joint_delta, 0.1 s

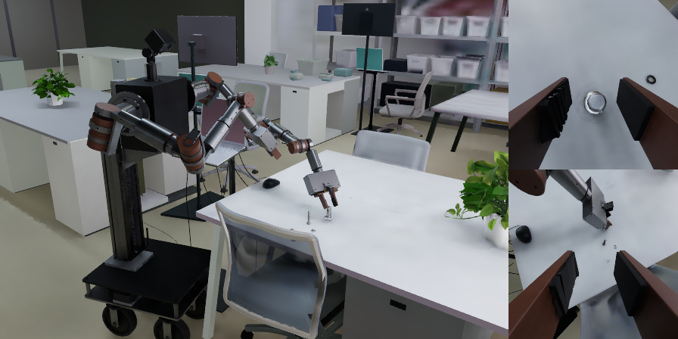R joints -19 72 42 -93 53 90 23, 526 -50 320, 43 44 -79, 72 -70 1, 36. L joints -141 -93 137 -42 -32 44 -4, 740 74 79, 47 -43 -77, -66 -75 1, 44. Camera 1027 -1680 875, -32 88 -34, 94 34 0

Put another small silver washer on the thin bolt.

R500500500500500500500498 L503504502486507504493499
